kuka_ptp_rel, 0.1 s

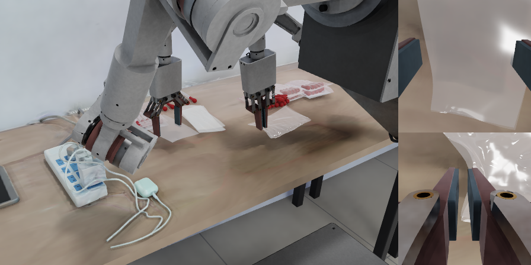R joints 138 -108 -134 -81 20 132 56, 312 -2 69, -1 -15 -99, -2 -99 15, 7. L joints -118 -82 143 -107 -29 115 -74, 454 202 44, 0 0 -100, 22 -97 0, 66. Camera -372 612 569, 74 -45 -50, -53 -85 -1

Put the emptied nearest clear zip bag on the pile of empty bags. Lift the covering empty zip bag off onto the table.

R: GRIP(0.0)
L: PTP_REL {A1 0.49, A2 0.25, A3 0.12, A4 -0.97, A5 0.14, A6 0.36, A7 -0.33}
L: GRIP(59.8)
